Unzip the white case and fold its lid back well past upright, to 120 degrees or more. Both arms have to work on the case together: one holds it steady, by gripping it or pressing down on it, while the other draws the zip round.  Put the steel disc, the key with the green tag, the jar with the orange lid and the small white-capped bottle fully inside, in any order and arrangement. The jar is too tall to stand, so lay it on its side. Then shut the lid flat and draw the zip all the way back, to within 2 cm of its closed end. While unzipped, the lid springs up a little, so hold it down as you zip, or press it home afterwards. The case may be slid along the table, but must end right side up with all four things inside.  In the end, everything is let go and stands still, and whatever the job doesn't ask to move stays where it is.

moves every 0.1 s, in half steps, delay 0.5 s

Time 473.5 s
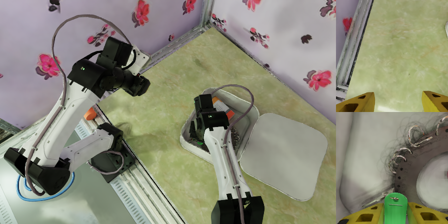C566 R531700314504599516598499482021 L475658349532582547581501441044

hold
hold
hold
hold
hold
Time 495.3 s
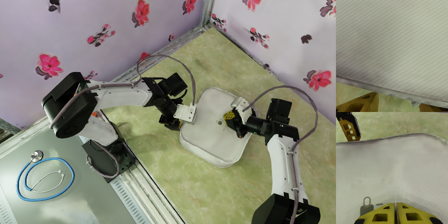C566 R551686331432554550560501580000 L512698326547587485467501406036

R521796335383514474500 L554476538502500481500
R521796335383512474500 L555480543502500484500
R518794336385512475500 L554480548504500485500
R518794336385512475500 L555480556506500487500
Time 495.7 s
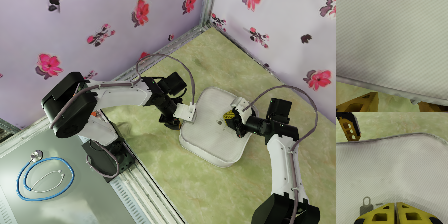C566 R551686330433555550560501580000 L513697326549586484466501406036

R514794335383512476500 L553482562506498487500
R512794336383512476500 L551484561507498488500
R511794335383512476500 L548488561506498489500
R509794334382512478500 L547488560507498491500
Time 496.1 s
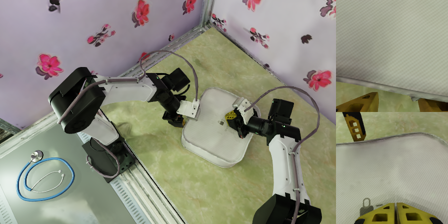C566 R553686331434555551561500579000 L517696330550584480465499406036

R508794335384512479500 L546490562506498492500
R508794335384510479500 L541492561508498493500
R506794334384510479500 L540492559508498493500
R506794334384510479500 L535494556507498495500
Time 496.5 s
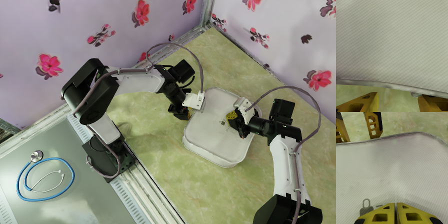C566 R554686331434556551561500579000 L522696337552583480465499406036

R504794334384510479500 L531496550504498495500
R504794334384510479500 L528500545
R504794334382510481500 L523502536
R504794334382510481500 L520502526
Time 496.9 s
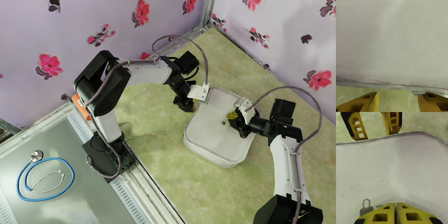C566 R554686331435556552562499579000 L527695346553583481465501406036

R504794334382510481500 L516504518500502503500
R504792334384510479500 L513506513499506504500
R504792334384510479500 L511506506498512506500
R504792334384510479500 L510508500498518509500
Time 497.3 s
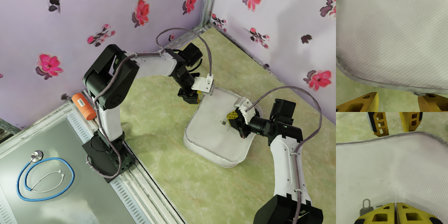C566 R554686331435556552562499579000 L531694354555582484467503406036

R504796334382510481500 L511510493497526510500
R504794334382510481500 L507512485494532511500
R504794334382510481500 L504514475490538513500
R504792334384510479500 L497516465489540514500
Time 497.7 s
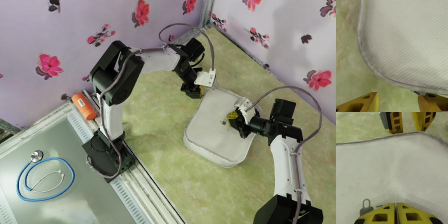C566 R554686331435556552562499579000 L534694359555582485466505406036

R504792334384510479500 L492518455485544516500
R504792334384510479500 L484524446482546519500
R504794334382510481500 L485528445481546521500
R504794334382510481500 L480530441481548524500
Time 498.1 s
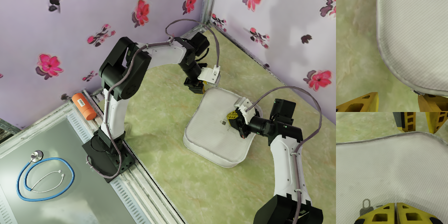C566 R554686331435556552562499579000 L538694364552584483456509411036

R504794334382510481500 L486530443483546522500
R504792334384510479500 L489530446484542520500
R504790334384510479500 L493530448486532517500
R504792334384510479500 L496530453488524516500
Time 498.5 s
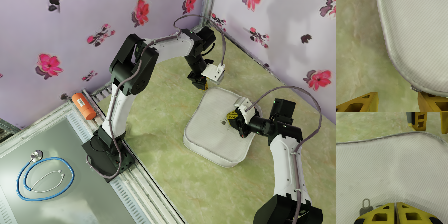C566 R554686331435556552562499579000 L541692366547584475440510421036

R504794334382510481500 L495528455487516513500
R504794334382510481500 L496528456487512513500
R504794334382510481500 L469532481494496518500
R504792334384510479500 L442536505499480524500
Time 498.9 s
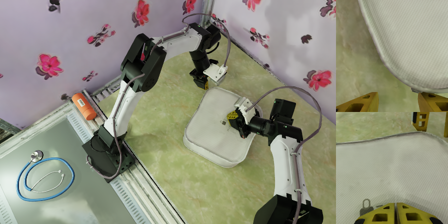C566 R554686331435556552562499579000 L542693365539586466427507432036

R504792334384510479500 L434514506497472523500
R504792334384510479500 L429484505497464520500
R504794334382510481500 L432450502497474520500
R504794334382510481500 L437434493497484520500
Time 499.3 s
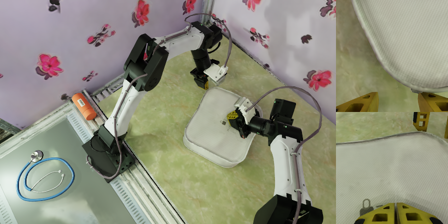C566 R554686331435556552562499578000 L542693365538586465424506435036

R504794334382510481500 L445462482494492523500
R504792334384510479500 L443492472488494528500
R504790334384510479500 L438512466485494532500
R504792334384510479500 L439514467485494532500
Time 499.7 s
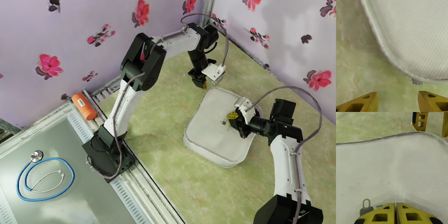C566 R554686331435556552562499578000 L539690368543585470432509427036

R504794334382510481500 L442514470486494530500
R504794334382510481500 L444514471488494528500
R504794334382510481500 L447514473489494527500
R504792334384510479500 L453512476490496523500
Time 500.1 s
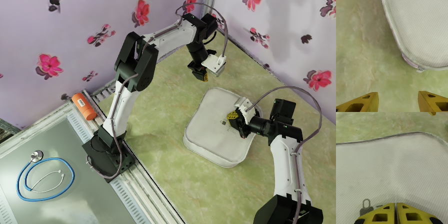C566 R554686331435556552562499578000 L540684370545585473433512426036

R504792334384510479500 L462510477491498518500
R504792334384510479500 L474508482492500514500
R504794334382510481500 L484506485494500508500
R504794334382510481500 L492504491495500503500
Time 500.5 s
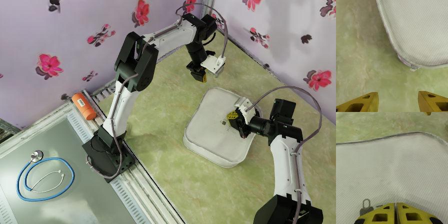C566 R554686331435556552562499578000 L537684369542587472434508425036

R504794334382510481500 L498504496
R504792334384510479500
R504790334384510479500 L504500501
R504792334384510479500 L504500501
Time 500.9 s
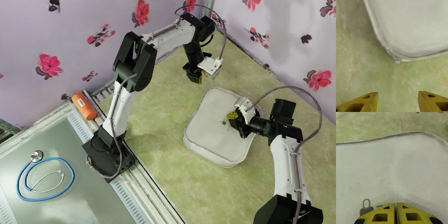C566 R554686331435556552562499578000 L533685367535589470435501424036

R504794334382510481500 L504500501
R504794334382510481500 L504500501
R504794334382510481500 L504500501
R504792334384510479500 L504500501
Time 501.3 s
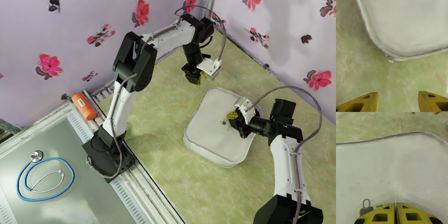C566 R554686331435556552562499578000 L532686366534589469435499424036

R504792334384510479500 L504500501
R504792334384510479500 L504500501
R504794334382510481500 L504500501
R504794334382510481500
R504794334382510481500
R501774345391510483540 L493494499502492501524
R500756355398510483540 L481490495503486502524
R495712384416508490540 L453476486506464505513
R484664408433504498521 L431458484512446507500
R477608433453498501514 L415444488518428506500
R473554460472494506500 L410440498522418507500
R471506469485490509500 L408450501521410506500
R472456480497488510500 L408460501518406506500
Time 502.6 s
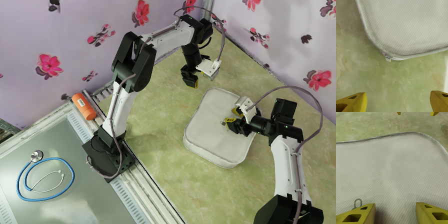C566 R556685332437556554563497577046 L529686363534589469439495421059

R490418461495494506500 L409464502516404502500
R508382445495500503500 L409462505516404500500
R525394392481522498500 L410460508515404494500
R540406353475542493500 L408460506515402491500
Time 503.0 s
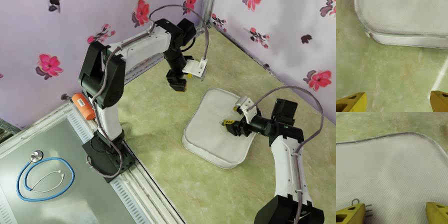C566 R556685331436556553563499577059 L513675357539591486471498404059

R555438324466562488500 L409462505513402487500
R567460331467574484500 L409462502511404486500
R571484342468580485500 L412468502510408485500
R573496344467586487500 L413474497506414487500
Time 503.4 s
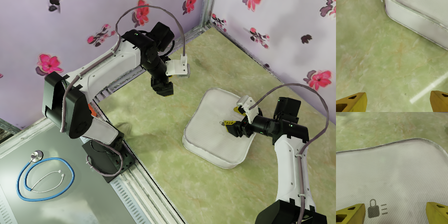C566 R555675326435557551563503577059 L498668352541591509516502401059

R576498343469592488500 L430486501503432490500
R577494342473596489500 L447494506502446494500
R575494338475598490500 L468504511500466500500
R572498332475600493500 L479506514502478504500
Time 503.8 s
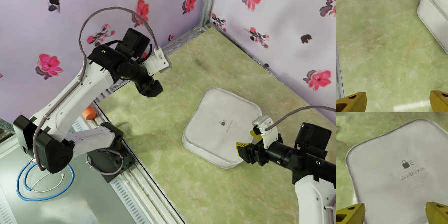C566 R561664296456569558584510553059 L485660350542585533558504418059

R567506329475602496500 L485506516503486505500
R562512325476602499500 L486506517505488507500
R555516334479598501500 L488506518505490507500
R549516345482594501500 L488504518505492507500
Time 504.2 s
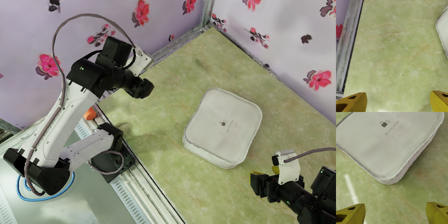C566 R571660271487576563599507511059 L477656347539581544577498436059

R534522379483574502500 L492502517506494505500
R525524407485556503500 L496500515505496504500
R515528443486536504500 L498498512
R510528462488522503500 L503496510
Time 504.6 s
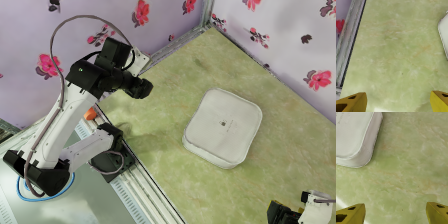C566 R581655247520579558593503463059 L476657347537582544579498439059

R504526472488514503500 L505494509
R504522475489510501500 L505494507
R505520478490510500500 L505494504
R503520480490508500500 L503496502
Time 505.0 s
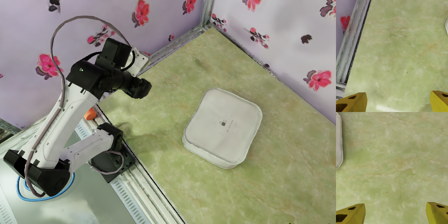C566 R585654234536580549578503438059 L475658348533583546581500441059

R502516481492508501500 L502496501
R502508488494504501500
R502504494
hold
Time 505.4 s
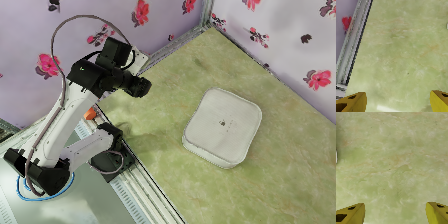C566 R585655232537581546576502436059 L475658349533582547581501441059

hold
hold
hold
hold
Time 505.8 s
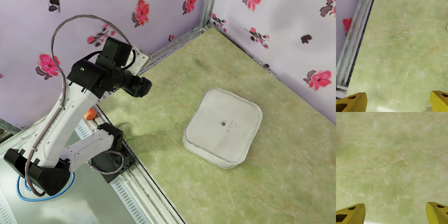C566 R586657230538583542574500433059 L475657349533582547581501441059

hold
hold
hold
hold
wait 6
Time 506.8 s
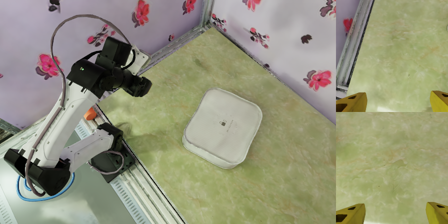C566 R586658230538583542574500433059 L475657349533582547581501442059

done
